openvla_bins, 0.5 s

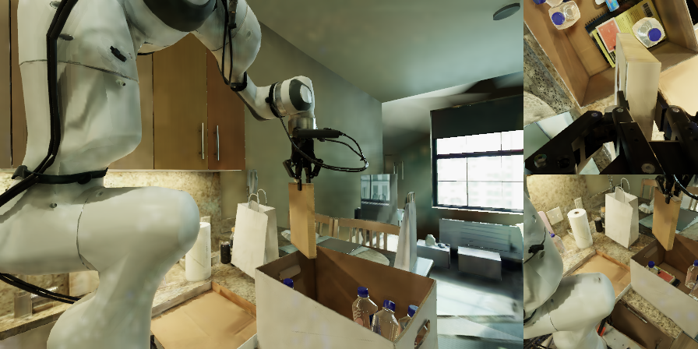R 139 40 691, 4 100 1, -97 4 -22, 24. Camera 547, -2 -100 0

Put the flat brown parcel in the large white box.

171 128 132 127 83 126 0
